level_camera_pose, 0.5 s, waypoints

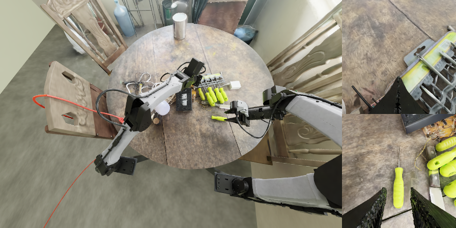R 252 517 163, -69 71 13, 20 1 98, 39. L 116 545 441, 36 69 63, 87 -1 -50, 0. Camera 589, -8 94 33, 100 8 0
R563629291431571513520501598039 L529636360536569563587499450000

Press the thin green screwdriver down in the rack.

R564637291431571514520501598040 L529638359535571561587500450000
